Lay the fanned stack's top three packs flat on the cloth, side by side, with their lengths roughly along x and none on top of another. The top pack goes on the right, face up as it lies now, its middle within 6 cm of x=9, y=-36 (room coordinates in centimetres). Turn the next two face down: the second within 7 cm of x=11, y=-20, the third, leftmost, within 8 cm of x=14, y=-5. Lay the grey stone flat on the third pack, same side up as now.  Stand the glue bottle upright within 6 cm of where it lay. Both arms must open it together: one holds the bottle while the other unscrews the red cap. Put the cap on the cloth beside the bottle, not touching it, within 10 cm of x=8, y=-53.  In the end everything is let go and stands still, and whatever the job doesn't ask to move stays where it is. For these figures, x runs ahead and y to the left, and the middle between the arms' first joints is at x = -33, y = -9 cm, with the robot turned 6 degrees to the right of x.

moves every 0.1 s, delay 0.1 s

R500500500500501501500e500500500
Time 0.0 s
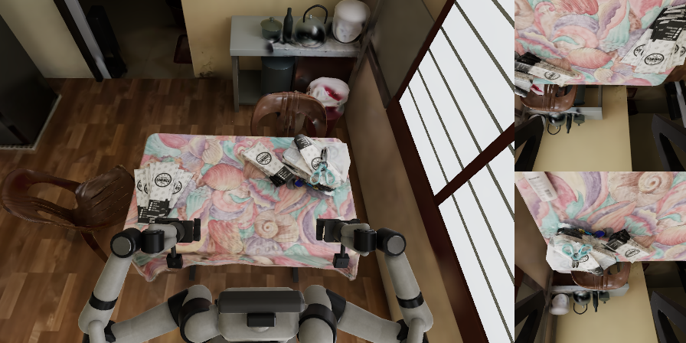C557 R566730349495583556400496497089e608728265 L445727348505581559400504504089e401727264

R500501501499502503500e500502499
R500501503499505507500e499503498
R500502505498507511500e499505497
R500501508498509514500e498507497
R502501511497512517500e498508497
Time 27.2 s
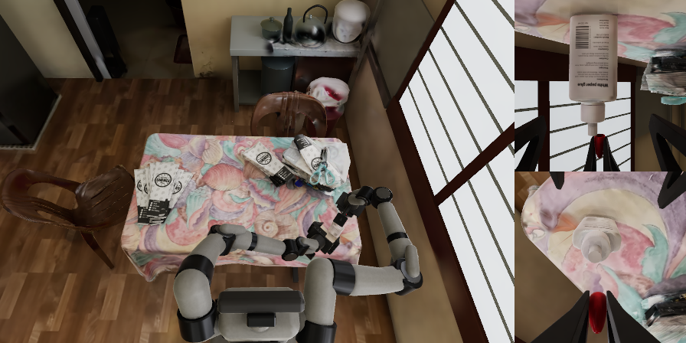C557 R598787386500600499423501564014e608716304 L582796370566544560432502573085e471730336

R505498513501511500490 L458495501500497502489e464490503
R505498513501511500490 L459496503500497502489e464492501
R504498513501510500490 L460497504500497502493
R504498513501510501490 L461495507500496502500
R504498513501510501490 L461495508499495501500
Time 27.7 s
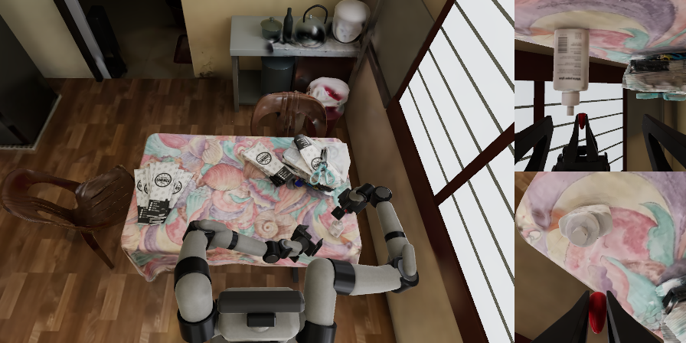C557 R601789390500600498437501577014e606718306 L564794368563547562430501571073e456725336

R505497513501511500490e496496507 L460498508498495502500
R505497514502510500490e496495507 L459501510498495502500
R504496515502509500490 L461499511498495502500e471491493
R503499515503509500490 L462500509497495502500e471493491
R502501514502509500490 L462501510497494502500
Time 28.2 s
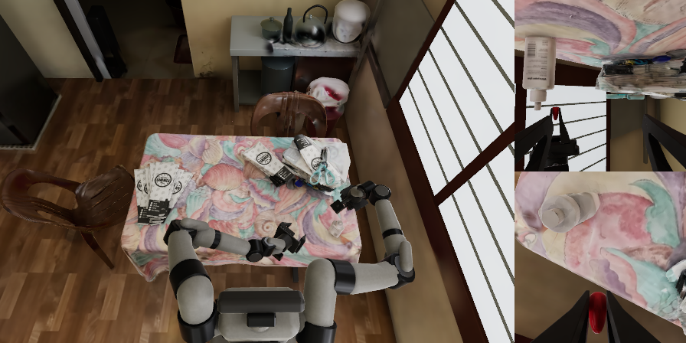C557 R603790395499600498452502588014e605719309 L545794370557551564425502566073e443719334

R504505512502508500490 L463499511498494501500
R505507511501507500490 L463499511498495501500
R504511510501506500490 L462498511497495501500
R503514509501506499490 L461500510497495502500
R502517509502505499490e493506509 L462500509497495502500
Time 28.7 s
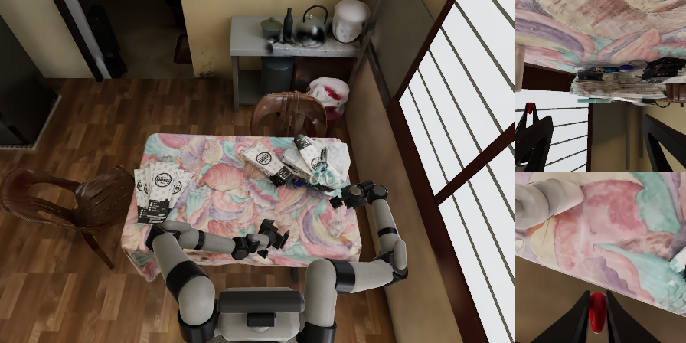C557 R605796398500600498463502593014e602723312 L528794375551555566420504559073e432714329

R502519508502504500490e492507509 L462500509497495502500e477492486
R502522507501503500490 L462499509497494501500e477493485
R499522509502502500490 L462500511498494501500
R498523509503502501490 L463501509498495502500
R498523507 L463500509497495501500
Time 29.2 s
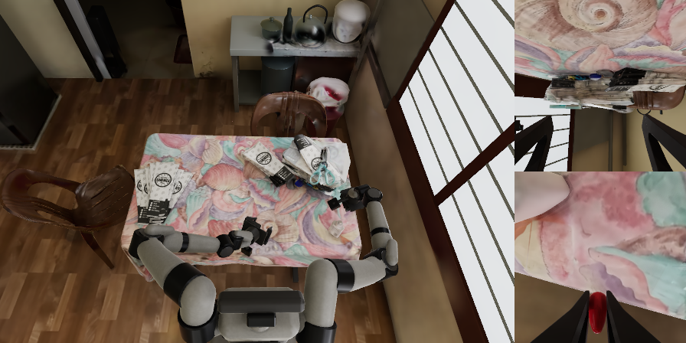C557 R607807401500600498470502595014e597728316 L510795378544559567415504552073e423709323

R499523505501501501490 L463498510497495501500
R498522505 L462500510497495502500
R496517506 L465500509497495502500e485494485
R496512506 L470500508498496502500e486497486
R497508506503500500490 L476499506499496501500
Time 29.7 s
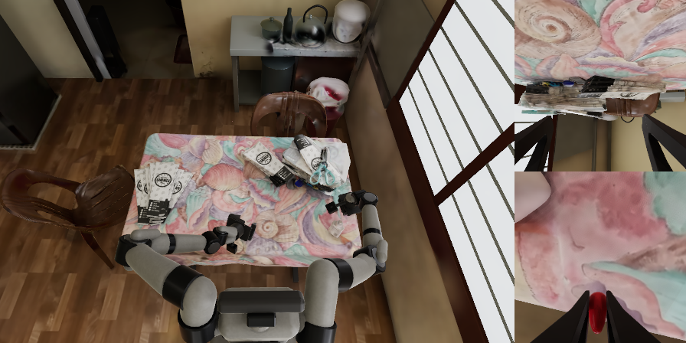C557 R607818401500600497472503596014e592733320 L493794382538563568411505545073e417705317

R498503505 L487502500
R500502505 L490501501
R500503504 L489500502499499500500
R498503504 L486501503
R499501505 L488500504499498501500
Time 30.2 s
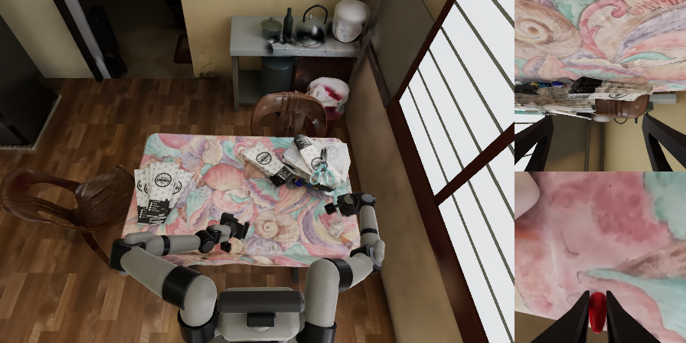C557 R607820401500600498473502596014e591735321 L488795382537564567410505544073e415704314

R500501504 L490500504
R499500504 L491500504
R498500505 L490500504499498500500
R499500505 L490499505
R499500505 L491499505
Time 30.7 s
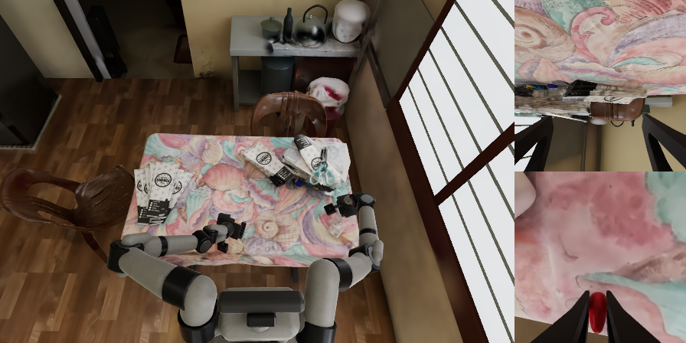C557 R607822401500600498473502596014e590735322 L485795382535566567410506542073e414703313

R499499505 L493499504
R499497505 L495499504
R499496506 L497499503
R499496505 L497499503
R499496505 L497499503
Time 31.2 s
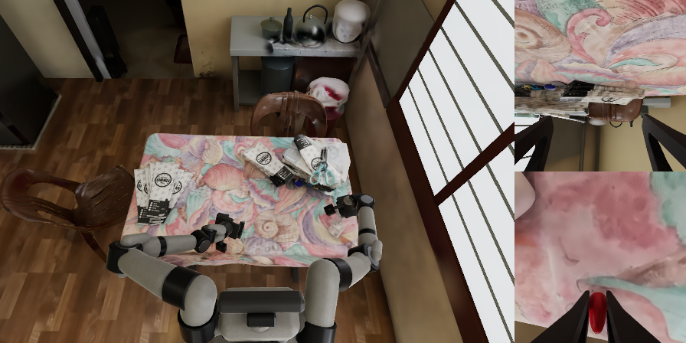C557 R607822401500600498473502596014e589735322 L484795382535566567409506542073e414703313

R500497504 L497499503
R500498503 L497499503
R501498502 L498499502
hold
hold
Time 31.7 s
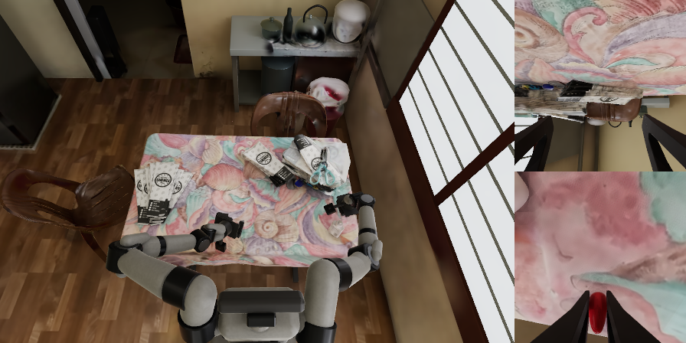C557 R607821402500600500472500596014e589735323 L483795383535566567409506541073e414703313

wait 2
R500502500
R500503500
R499504500
R498503501
R499503501
R500503501
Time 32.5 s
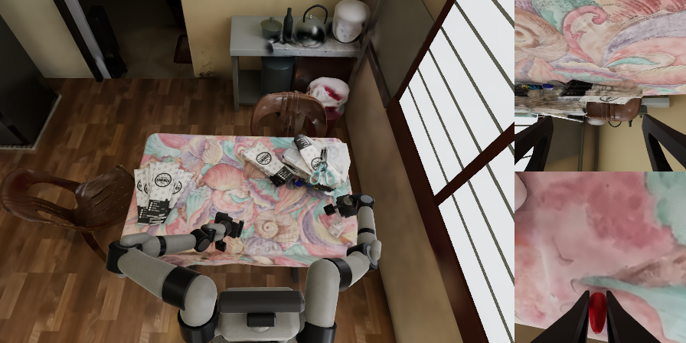C557 R607823402500600500472500596014e588736323 L483795383535566567409506541073e414703313

R499504501
R498503502
R498503502
R500500500
hold
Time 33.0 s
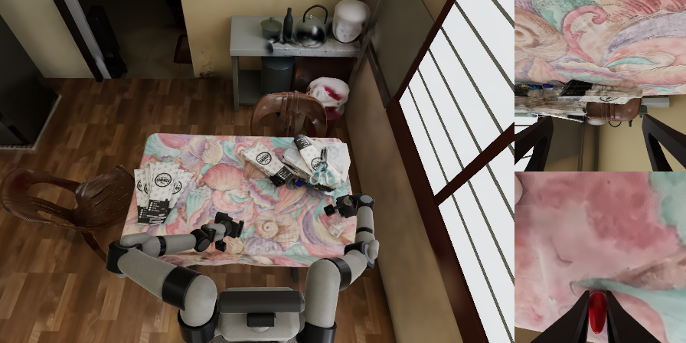C557 R607824402500600500472500596014e587736325 L483795383535566567409506541073e414703313

hold
R503501499
R503502499
R500501500
hold
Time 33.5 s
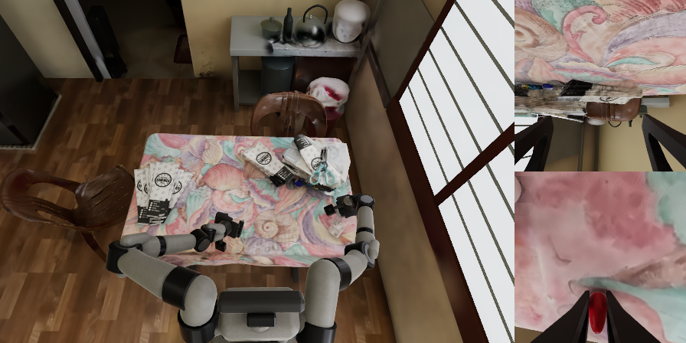C557 R608824402500600500472500596014e587736325 L483795383535566567409506541073e414702313

hold
R499500500499500500532 L487501502499498501500
R500500500499500500532 L473502505498496502500
R499498499499500500527 L463502508497495502500
R499495501500499500507 L463501508497495502500
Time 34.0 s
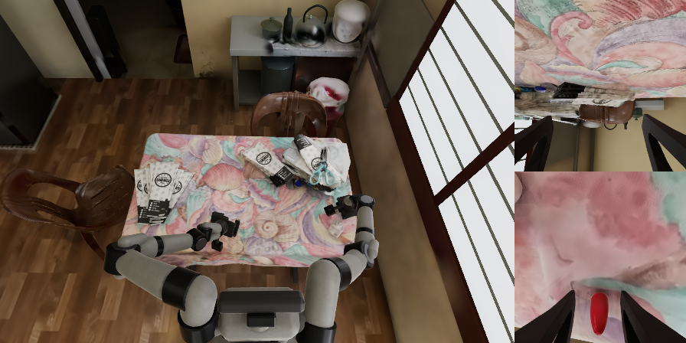C557 R607824402500600499472501596044e587735324 L475796384531568566408506538073e412701311

R500489500 L465501508498495501500
R504484498 L465501507498495501500
R507478497 L465502507497496502500
R507477497 L465503507497496502500e492501490
R506475496 L466501508497495501500e492503491
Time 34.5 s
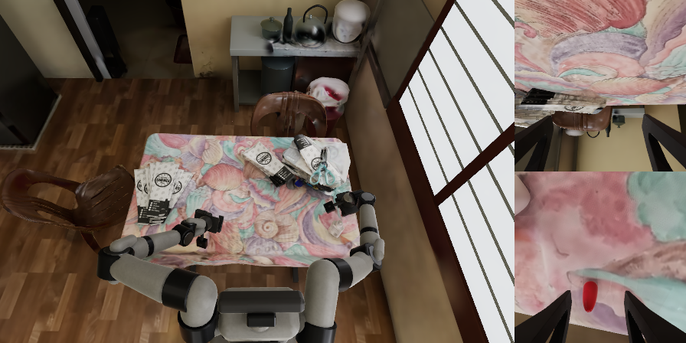C557 R605816403499600501471499596044e592732321 L458795389524572566405505530073e410698307

R506474497 L465505504497495501500
R505471496500499497540 L464511499495496502500
R504469495500498496540 L464509502496495502500
R502469494501496496532 L465503506497495501500
R504471493501495495512 L466504506497496501500
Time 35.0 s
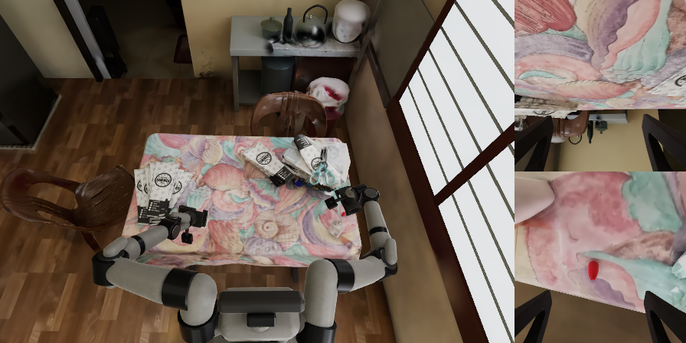C557 R604803402501600502467499594086e599725315 L440796393517575564403504522073e408698305

R502473492502493494500 L465506505497496501500
R499474493502492494500e513485484 L466506504496495501500
R498476493503492494500e512486484 L466506504496495501500e496508498
R498480491503492493500 L467506505497496501500e496509499
R499484488502491493500 L465509502496496502500
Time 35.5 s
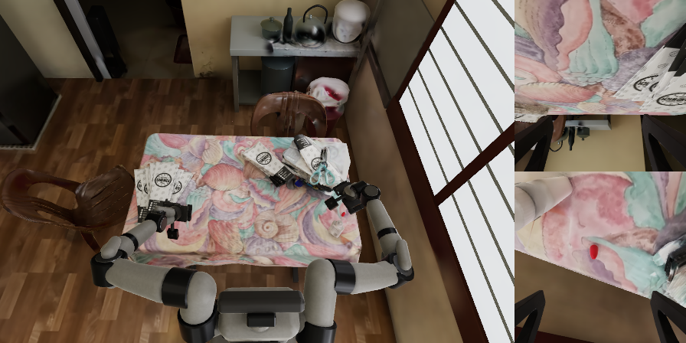C557 R601790399510599508453498588089e605717308 L423795398511577562401504514073e407700305

R497485489503490493500 L464512499495496502500
R498484492504490493500 L467508504497496501500
R498484492504490493500 L470505508497497501500
R498485492504490492500 L470508505496497502500
R497485493504490492500 L471509505497497502500e500514506
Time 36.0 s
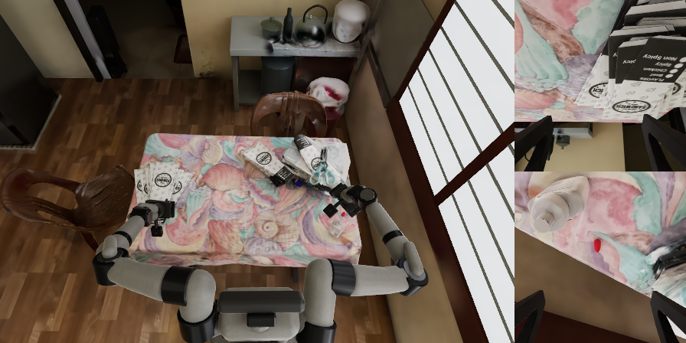C557 R597783394518597516438499578089e609709302 L403798399504582558400501504073e408703307

R500489497503494495500 L484508502e499512503
R502489499503496496500 L487510499497499501500
R500490498503495495500 L485511498496499501500
R498490497503494495500 L484509501497498501500
R500491499502495497500 L490505503
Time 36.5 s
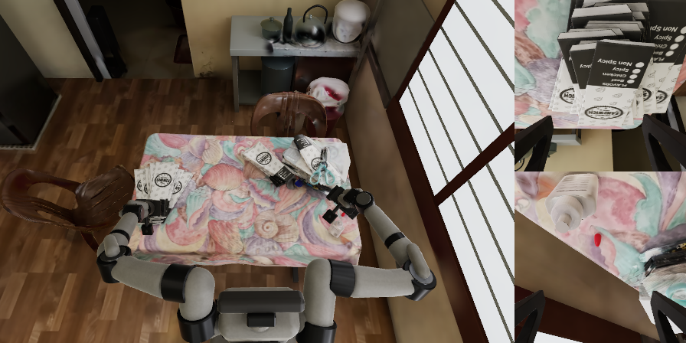C557 R595780391522595522430500571089e610704299 L392799400500584555400500499073e408707309

R504493501502498498500 L496510501
R504495502 L498513499
R502497502 L500513499499500501500e499512500
R502498502 L501511500e498511499
R502498502 L500511498
